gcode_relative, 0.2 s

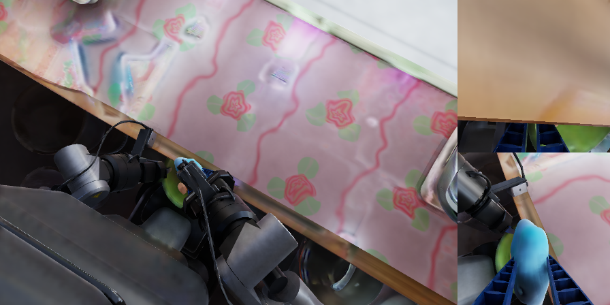R 178 -12 77, 14 62 -77, 95 -30 -7, 38. L 138 105 -78, 28 -26 -92, 35 -87 35, 9. Camera 231 -102 704, 6 9 -99, 51 -86 -5

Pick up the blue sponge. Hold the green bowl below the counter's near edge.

T1 G91 G1 X0.7 Y0.2 Z-1.0 A0.0 B0.7 C0.1 S0.0
T2 G91 G1 X0.0 Y0.0 Z0.0 A0.0 B0.0 C0.0 S0.0
